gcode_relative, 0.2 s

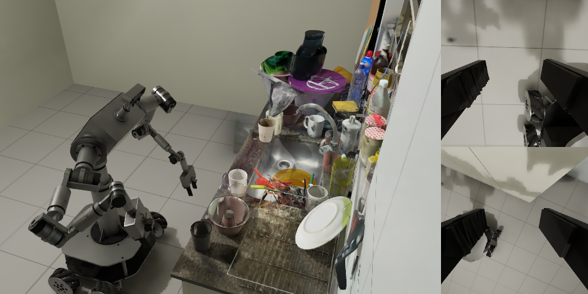R 614 -484 16, 22 17 -96, 38 -92 -7, 72. L 411 439 -542, 25 -1 -97, 3 -100 2, 72. Base. Head 0 24. Camera 1268 -1454 1236, -27 78 -56, 95 33 0

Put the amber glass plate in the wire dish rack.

T1 G91 G1 X-0.2 Y20.9 Z67.1 A-0.2 B-2.0 C1.8 S72.0
T2 G91 G1 X-0.4 Y0.3 Z-0.1
M100 (base) 0.0 0.0 0.1
